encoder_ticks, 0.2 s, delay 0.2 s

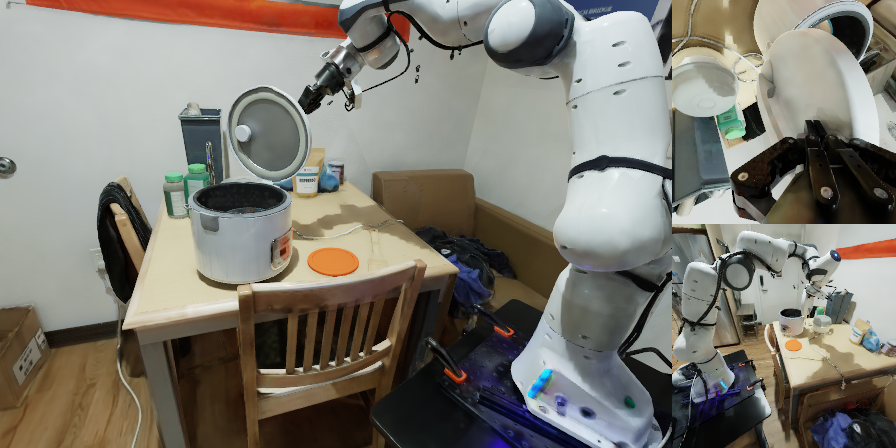R joints -12 26 9 -76 40 111 -54, 752 88 404, 25 64 -72, -65 66 36, 0. Camera -56 621 521, 68 -60 -41, -64 -77 6
1909,2344,2155,1178,2508,3312,1429,0

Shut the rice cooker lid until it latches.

2085,2191,2166,957,2284,3469,1714,0
